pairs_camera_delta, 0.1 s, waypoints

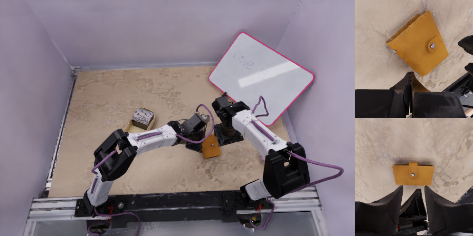R 185 94 906, 18 41 90, 21 87 -44, 42. L 106 143 948, 50 26 83, 83 14 -54, 0. Camera 938, -2 -47 -88

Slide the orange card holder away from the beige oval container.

R: position x=-5 y=+9 z=+22 rotation rx=-0.4 ry=+0.6 rz=+0.5 grip=-1 | L: position x=+6 y=-25 z=-15 rotation rx=-1.0 ry=+0.4 rz=-12.9
